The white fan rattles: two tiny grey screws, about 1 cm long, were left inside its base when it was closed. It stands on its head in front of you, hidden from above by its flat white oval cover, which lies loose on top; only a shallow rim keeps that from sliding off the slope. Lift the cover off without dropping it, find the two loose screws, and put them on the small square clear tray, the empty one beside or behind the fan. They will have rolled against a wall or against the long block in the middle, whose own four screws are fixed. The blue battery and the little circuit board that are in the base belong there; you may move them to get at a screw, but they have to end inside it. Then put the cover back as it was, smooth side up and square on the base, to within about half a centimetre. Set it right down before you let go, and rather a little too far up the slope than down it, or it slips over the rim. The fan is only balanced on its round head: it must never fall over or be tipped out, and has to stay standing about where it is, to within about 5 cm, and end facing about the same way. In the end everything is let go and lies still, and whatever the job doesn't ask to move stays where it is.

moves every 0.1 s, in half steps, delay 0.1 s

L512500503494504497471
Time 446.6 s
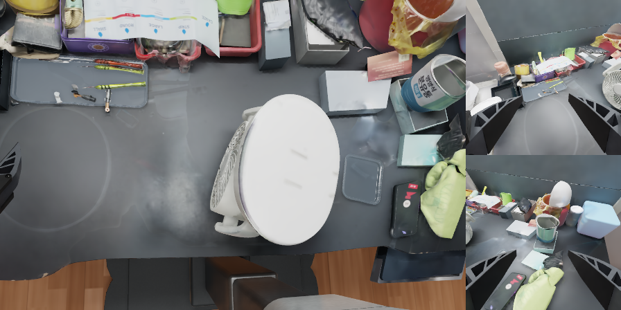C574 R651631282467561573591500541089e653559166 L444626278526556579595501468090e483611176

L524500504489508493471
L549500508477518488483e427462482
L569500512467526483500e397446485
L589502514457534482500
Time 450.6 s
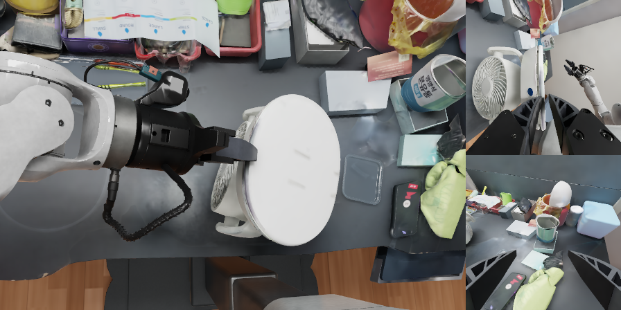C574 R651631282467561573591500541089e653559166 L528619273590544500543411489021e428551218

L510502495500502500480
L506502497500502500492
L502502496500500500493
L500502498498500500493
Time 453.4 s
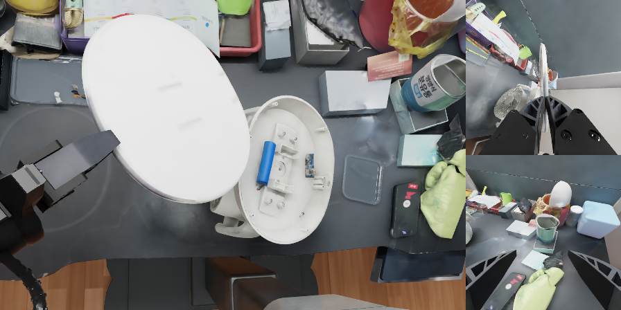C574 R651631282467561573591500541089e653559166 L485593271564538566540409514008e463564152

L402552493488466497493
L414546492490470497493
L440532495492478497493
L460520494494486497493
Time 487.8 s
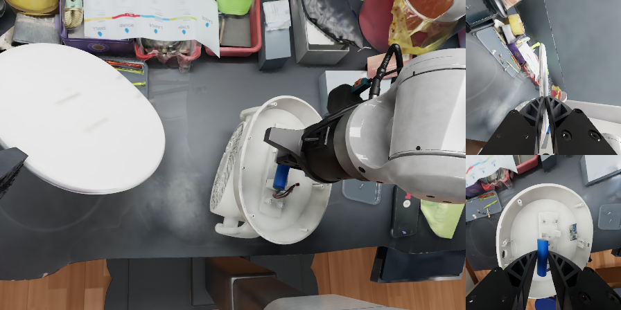C574 R541628272482598506596519479018e631565281 L463605269545544577531411532008e469565148

R481530508e479492510
R492530503
R494524503
R498514504
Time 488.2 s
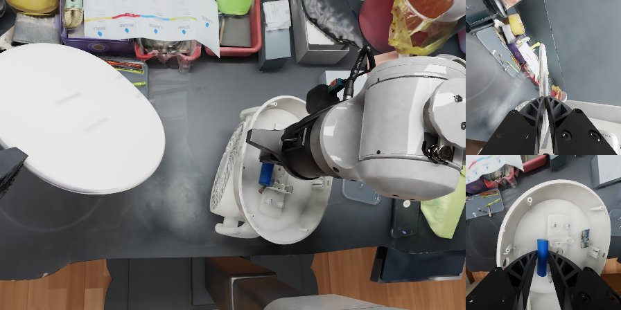C574 R537634274482598508597519482018e627565282 L463605269545544577531411532008e469565148

R498508502
hold
hold
hold
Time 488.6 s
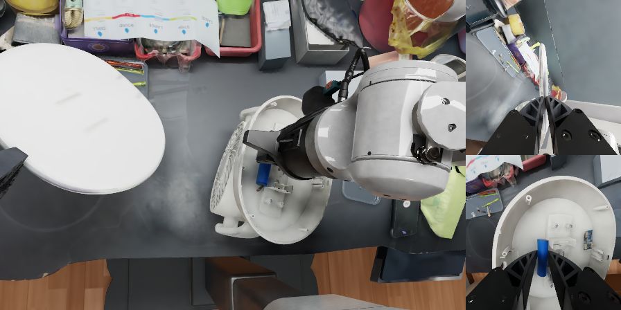C574 R537635274482598508597519482018e626566282 L463605269545544577531411532008e469565148

hold
R502500502500502500514
R502500502500502500508
hold
hold
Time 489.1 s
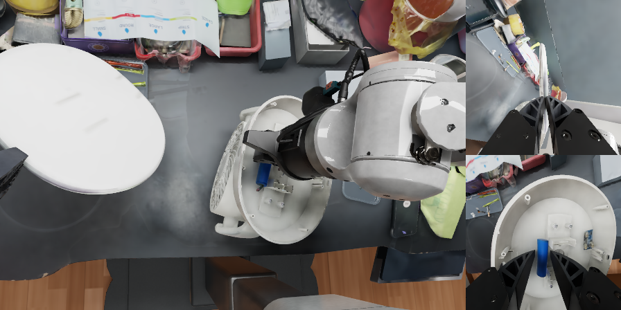C574 R537635274482598508597519482026e627566282 L463605269545544577531411532008e469565148

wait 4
R500496500
R500492500
R502478498
R507464495
R516452497
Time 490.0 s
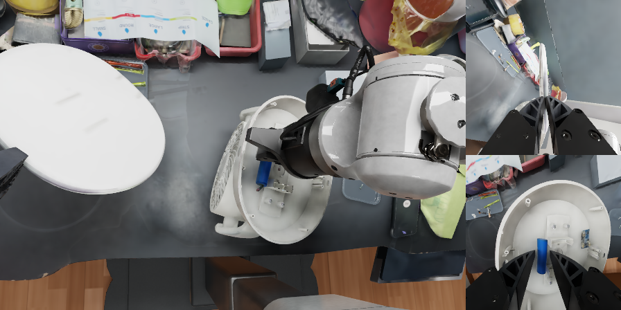C574 R538633274483598508596519481026e628564282 L463605269545544577531411532008e469565148

R528446498
R554454503502498502534
R576464507502498502534
R603484511500500500521
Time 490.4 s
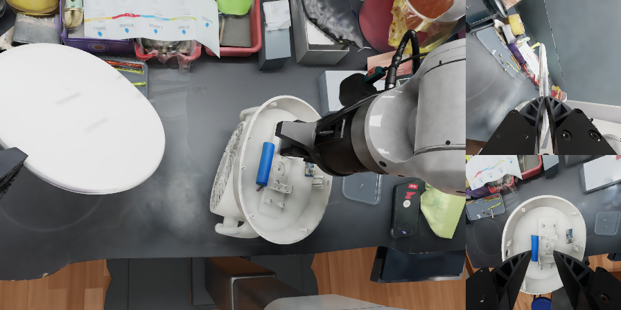C574 R546623274482598508596519482046e637560278 L463605269545544577531411532008e469565148

R619498515500502500505
R627506515
R629508513e604478373
R631510516e586476365
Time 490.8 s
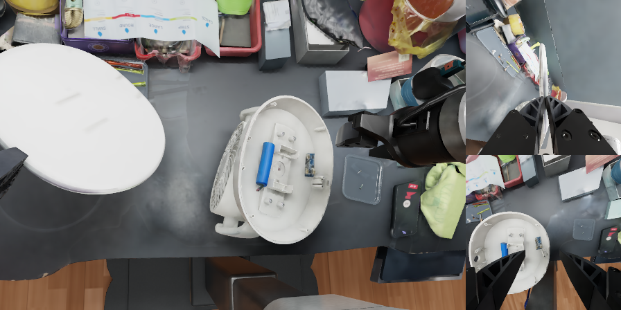C574 R570623277482598508597520483059e658557259 L463605269545544577531411532008e469565148

R631510514
R615510512
R599508513
R570506508
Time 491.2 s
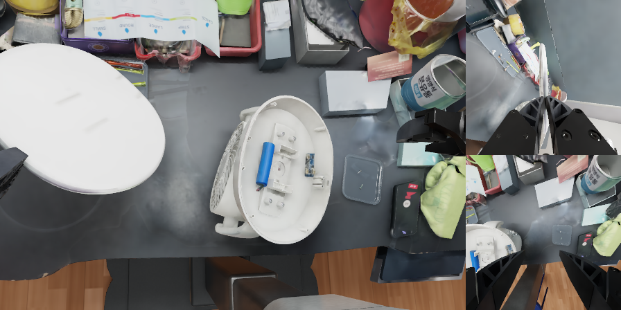C574 R596624281482598508597519483059e672554233 L463605269545544577531411532008e469565148

R546506504
R520504500
R506502499
hold
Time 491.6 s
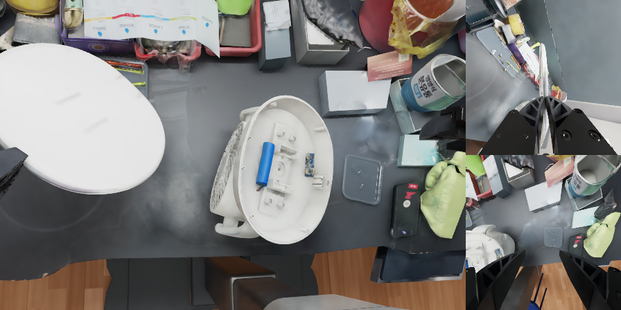C574 R602625281482598508596519481059e673553226 L463605269545544577531411532008e469565148

hold
L514492503502504500493
L526486506504506500493
L551468513510512501493
L570456520514516503493
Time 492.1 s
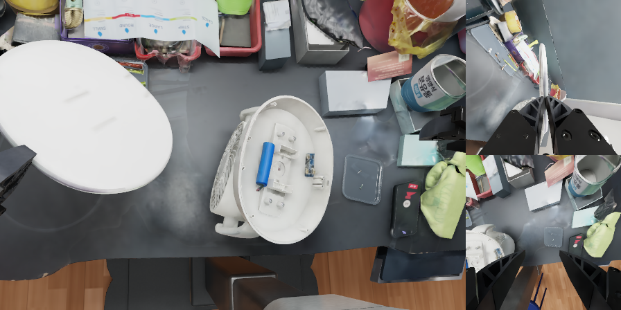C574 R602625281482598508596519481059e673553226 L467603270548543577533410530008e469565149

L592446524516524503493
L606442525518528504493
L611460522514534503493
L611480514508540503493
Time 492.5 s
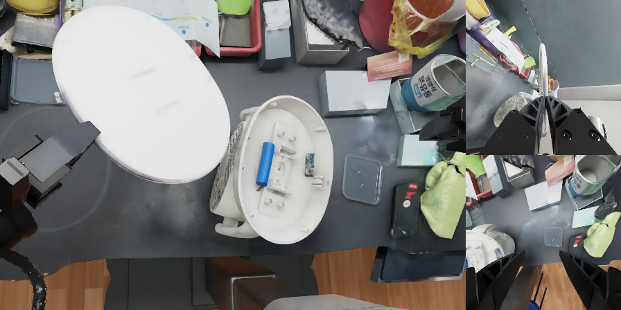C574 R602625281482598508596519482059e673553226 L488593275562535570539409512008e463567153

L612510504500550502493
L613532498492556501493
L609548492488560499493
L609556490486562501493
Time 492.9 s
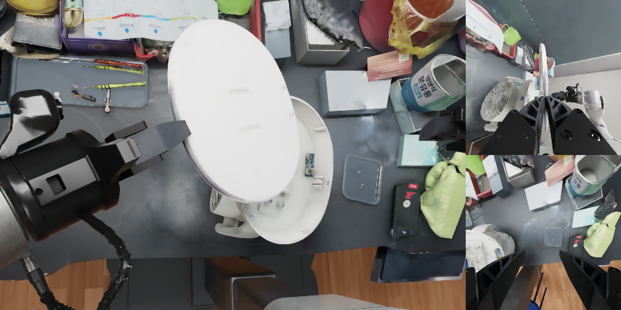C574 R602625281482598508596519482059e673553226 L508597275580537546541409502008e447567167

L599556489488558501493e395448683
L589556490490556503493e420424704
L563558488488544503493
L539548491492530503493
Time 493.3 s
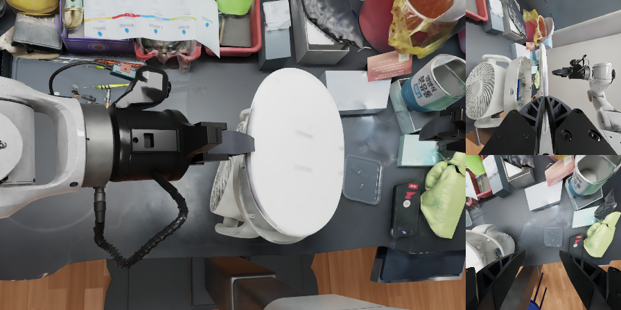C574 R602625281482598508596519482059e673553226 L527607273592539510539408494008e429558200

L516534495496516504493
L502524496498508504493
L498512500
L500506500
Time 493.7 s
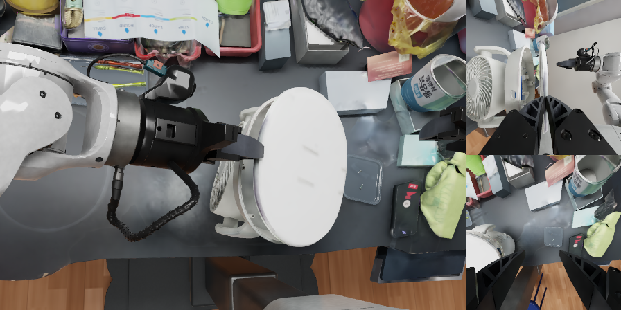C574 R602625281482598508596519482059e673553226 L530613273591541499540409492008e427551216

hold
hold
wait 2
L498506500
L496510500
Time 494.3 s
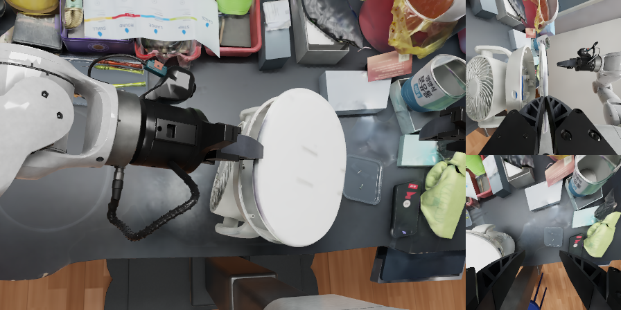C574 R602625281482598508596519482059e673553226 L530614273591541499540409492008e427551217

L492516499500498500493
L490520501
L492518501
L496514500
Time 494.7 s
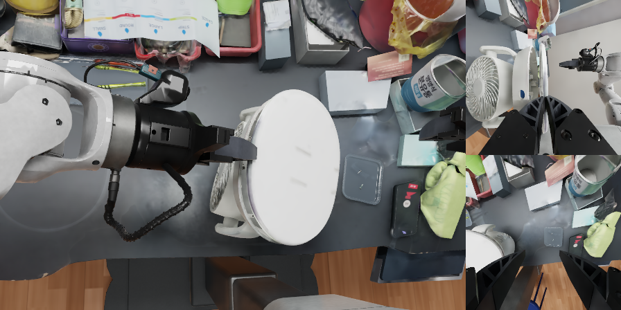C574 R602625281482598508596519482059e673553226 L529617273591541500540409492008e427551217

L498510498
L498510498
L498510500
L500508500
